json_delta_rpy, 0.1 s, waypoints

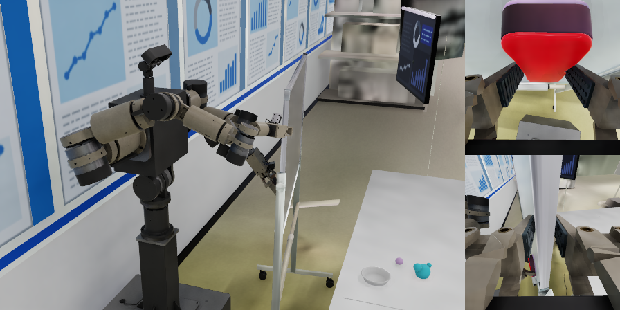R 532 -12 506, 12 96 -27, 99 -13 -2, 21. L 487 94 225, 59 8 -80, 14 -99 0, 50. Camera 935 -1682 1036, -32 88 -34, 94 34 0

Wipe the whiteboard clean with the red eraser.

{"right": {"position": {"x": -0.4, "y": 0.6, "z": 0.0}, "rotation": {"roll": -0.1, "pitch": 0.1, "yaw": -0.2}, "grip": 0.20}, "left": {"position": {"x": 2.1, "y": -14.9, "z": 3.1}, "rotation": {"roll": 0.0, "pitch": -0.1, "yaw": 0.0}, "grip": 0.60}}
